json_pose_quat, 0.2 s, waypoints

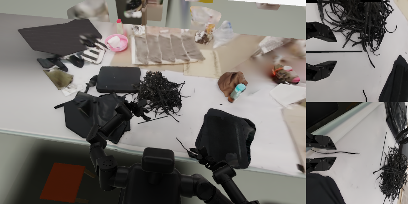R 311 -272 35, 50 50 -71, 70 -71 0, 22. L 556 93 101, 23 -53 -82, -92 -38 -1, 58. Camera -130 16 1361, 55 4 -83, 11 -99 3
{"right": {"position": [0.311, -0.272, 0.035], "rotation": [0.148, -0.854, -0.352, -0.353], "gripper": 0.022}, "left": {"position": [0.556, 0.093, 0.101], "rotation": [0.162, 0.792, -0.531, 0.255], "gripper": 0.058}}

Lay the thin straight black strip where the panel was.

{"right": {"position": [0.323, -0.268, 0.075], "rotation": [0.147, -0.853, -0.353, -0.354]}, "left": {"position": [0.564, 0.070, 0.069], "rotation": [0.163, 0.796, -0.526, 0.250], "gripper": 0.070}}
